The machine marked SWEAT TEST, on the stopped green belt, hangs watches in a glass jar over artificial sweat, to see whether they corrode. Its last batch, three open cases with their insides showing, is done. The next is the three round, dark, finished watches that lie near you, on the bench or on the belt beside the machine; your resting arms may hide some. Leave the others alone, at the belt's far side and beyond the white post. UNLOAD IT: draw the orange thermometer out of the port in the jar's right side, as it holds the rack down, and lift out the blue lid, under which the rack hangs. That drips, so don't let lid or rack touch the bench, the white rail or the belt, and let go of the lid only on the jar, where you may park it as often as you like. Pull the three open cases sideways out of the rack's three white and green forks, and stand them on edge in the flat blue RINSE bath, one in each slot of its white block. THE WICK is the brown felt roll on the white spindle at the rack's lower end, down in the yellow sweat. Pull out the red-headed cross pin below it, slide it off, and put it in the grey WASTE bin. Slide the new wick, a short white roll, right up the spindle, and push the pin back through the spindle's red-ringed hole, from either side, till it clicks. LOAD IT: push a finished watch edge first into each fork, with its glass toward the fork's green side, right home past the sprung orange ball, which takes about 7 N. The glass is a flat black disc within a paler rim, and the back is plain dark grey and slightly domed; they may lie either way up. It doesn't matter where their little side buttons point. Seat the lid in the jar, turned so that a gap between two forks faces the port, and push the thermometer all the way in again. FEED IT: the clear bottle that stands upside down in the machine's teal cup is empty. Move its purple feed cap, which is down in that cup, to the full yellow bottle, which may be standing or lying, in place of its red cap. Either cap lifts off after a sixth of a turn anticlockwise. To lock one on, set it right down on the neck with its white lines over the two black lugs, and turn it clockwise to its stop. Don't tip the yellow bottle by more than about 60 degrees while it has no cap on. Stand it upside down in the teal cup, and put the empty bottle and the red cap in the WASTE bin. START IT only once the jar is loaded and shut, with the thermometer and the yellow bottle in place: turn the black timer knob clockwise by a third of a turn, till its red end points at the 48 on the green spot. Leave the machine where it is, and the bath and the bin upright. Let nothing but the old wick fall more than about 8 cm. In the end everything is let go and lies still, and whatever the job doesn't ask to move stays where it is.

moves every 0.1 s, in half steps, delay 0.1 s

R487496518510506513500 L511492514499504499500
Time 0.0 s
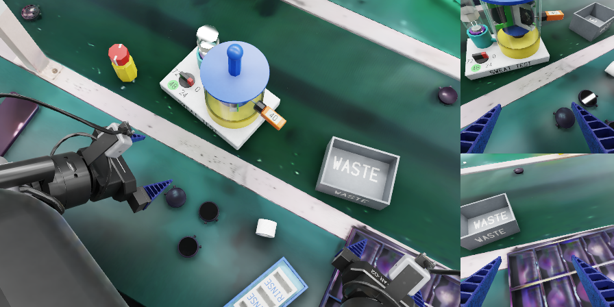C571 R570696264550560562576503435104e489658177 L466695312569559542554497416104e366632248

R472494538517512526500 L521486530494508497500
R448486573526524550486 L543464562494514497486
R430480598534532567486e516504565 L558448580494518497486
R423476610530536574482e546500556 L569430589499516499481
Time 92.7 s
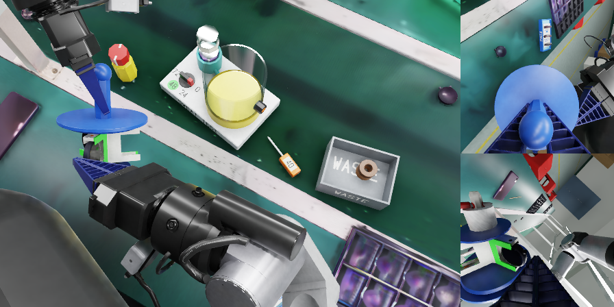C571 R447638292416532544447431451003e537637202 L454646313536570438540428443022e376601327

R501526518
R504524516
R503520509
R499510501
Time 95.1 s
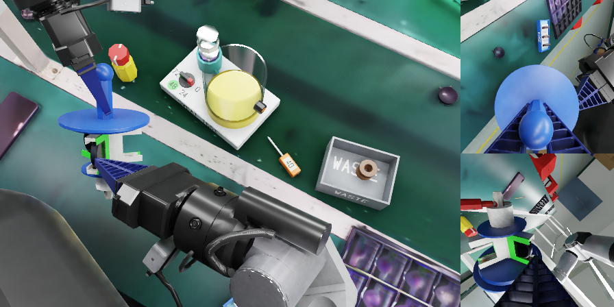C571 R455640292418535544444436447002e540635199 L456646314537571440539429441022e377599328

R600510523551490443500 L589488572551494495490
R601514524551486437500 L589490572551494498490
R603514526548482434500 L595486575554494498490
R601514524545480434500e517474500 L595484572554496498490
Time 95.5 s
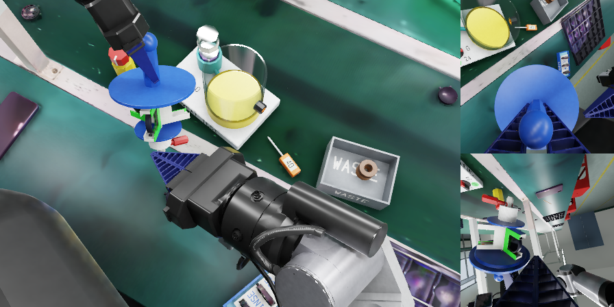C571 R475643296431550552434487426002e546628197 L474643328541586469542452423022e386590334

R600512526544478433500e514476503 L598480572554496498490
R600512526541476433500 L598480572554496498490
R600512526535472433505 L595484570550496499490
R599512524531470434505 L589488567548494501490
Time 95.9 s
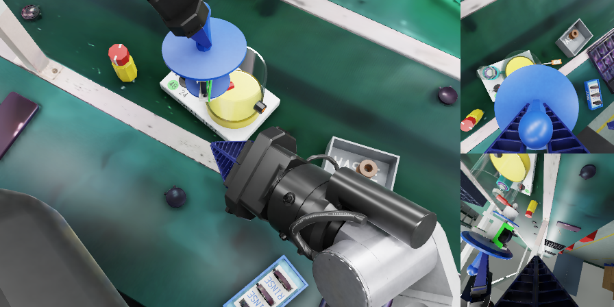C571 R496646301450563560456541420003e549622197 L493640342542591504545483412022e403592340

R584510521524474444518 L557522545531496501490
R569510517518478452517 L526554522514500500490
R555508514513478459524 L503572514506498503490
R549506511511480465516 L500568508
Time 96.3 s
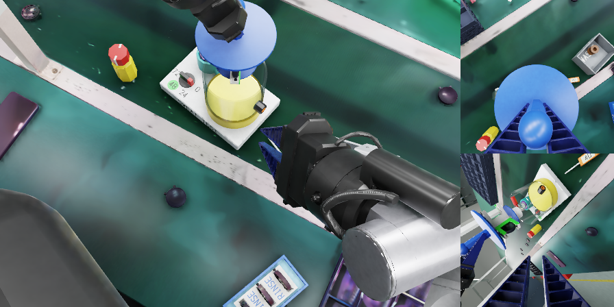C571 R513649305466569563493565425023e552616199 L503647348541589520547498412022e414596341

R532504508507488476513 L501546510
R518502505503494486506 L498530510
R504500501502496493500 L503512511
R501498501 L501504510
